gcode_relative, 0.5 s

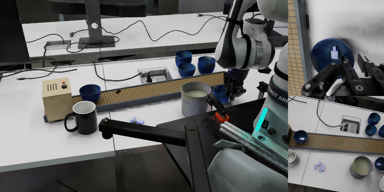R 386 -150 45, 17 -1 -99, -98 6 -17, 25. Camera -384 528 667, 79 -30 -54, -36 -93 0

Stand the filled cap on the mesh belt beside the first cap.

G91 G1 X0.2 Y0.1 Z0.0 A0.0 B0.0 C0.0 S25.0
